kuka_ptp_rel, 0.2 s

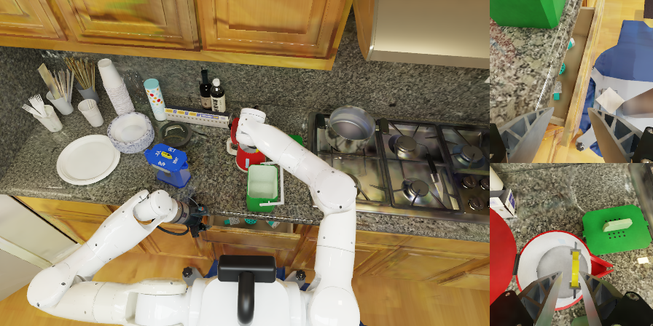R joints 16 -80 -9 -61 166 25 -78, 628 -30 161, 48 -10 -87, -21 -98 -1, 18. L joints 72 -9 -67 -128 -31 40 -52, 341 142 34, 21 -50 -84, -97 -17 -14, 39. Camera -104 6 1113, 55 1 -83, 3 -100 1

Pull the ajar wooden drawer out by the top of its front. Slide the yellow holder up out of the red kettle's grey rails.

R: GRIP(17.3)
L: PTP_REL {A1 -1.63, A2 0.43, A3 1.89, A4 -4.22, A5 7.29, A6 2.09, A7 -1.03}
L: GRIP(39.9)
